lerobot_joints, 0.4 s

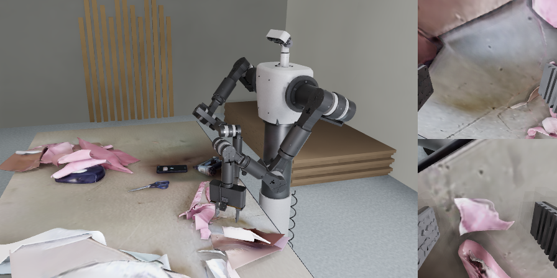R joints -44 109 15 -73 40 101 -68, 283 82 22, 0 0 -100, 51 86 0, 65. L joints -112 -103 91 -107 13 130 -40, 475 425 70, -1 -3 -100, 68 -74 1, 80. Camera 985 1618 874, -32 -88 -34, -94 34 0
{"right_j1.pos": -43.7, "right_j2.pos": 109.4, "right_j3.pos": 15.4, "right_j4.pos": -73.0, "right_j5.pos": 40.5, "right_j6.pos": 101.5, "right_j7.pos": -68.0, "right_grip.pos": 81, "left_j1.pos": -112.2, "left_j2.pos": -103.3, "left_j3.pos": 90.8, "left_j4.pos": -106.8, "left_j5.pos": 13.4, "left_j6.pos": 129.5, "left_j7.pos": -39.9, "left_grip.pos": 100}

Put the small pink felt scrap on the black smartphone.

{"right_j1.pos": -43.9, "right_j2.pos": 109.4, "right_j3.pos": 15.1, "right_j4.pos": -72.3, "right_j5.pos": 40.4, "right_j6.pos": 100.9, "right_j7.pos": -68.7, "right_grip.pos": 81, "left_j1.pos": -112.2, "left_j2.pos": -103.3, "left_j3.pos": 90.8, "left_j4.pos": -106.8, "left_j5.pos": 13.4, "left_j6.pos": 129.5, "left_j7.pos": -39.9, "left_grip.pos": 100}
